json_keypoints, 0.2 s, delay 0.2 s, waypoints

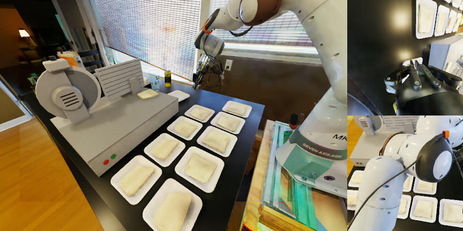R 597 -268 92, 11 55 -83, 11 82 56, 12. Camera 198 494 473, 50 -63 -59, -80 -60 -4
{"arm": {"points": [583.7, -334.3, 190.7, 595.0, -280.7, 82.7, 598.6, -254.8, 100.6]}}

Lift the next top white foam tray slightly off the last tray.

{"arm": {"points": [643.5, -348.8, 175.7, 651.6, -306.1, 62.8, 657.0, -278.9, 77.8]}}
